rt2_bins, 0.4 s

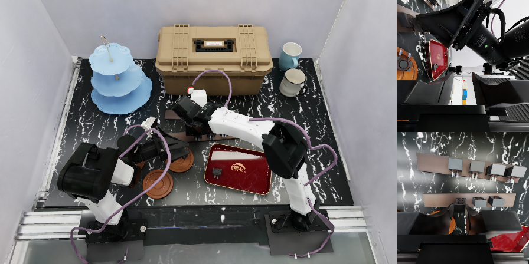R 345 28 67, 57 2 -82, 4 -100 1, 31. L 235 76 141, 36 -93 -1, 3 0 100, 49. Camera -164 50 946, 49 -3 -87, -5 -100 0

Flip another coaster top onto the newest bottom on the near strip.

0 127 129 123 127 129 128 199 128 128 128 128 128 128 117
